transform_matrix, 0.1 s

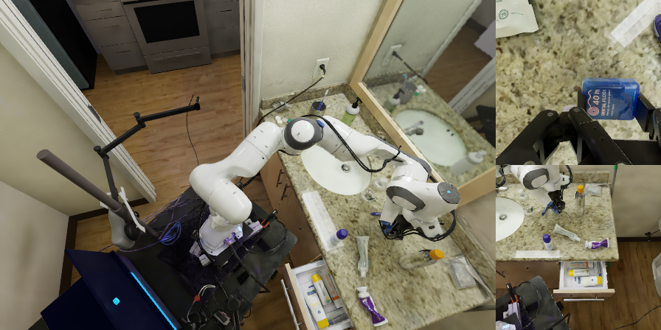R 552 420 38, 1 -1 -100, -19 98 -1, 51. Camera 296 -186 996, -35 39 -85, 74 67 0
matrix: -0.982 -0.191 0.014 0.552 -0.191 0.982 -0.006 0.420 -0.013 -0.008 -1.000 0.038; gripper: 0.051

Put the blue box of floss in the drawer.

matrix: -0.956 -0.292 0.004 0.548 -0.292 0.956 0.000 0.374 -0.004 -0.001 -1.000 0.069; gripper: 0.011
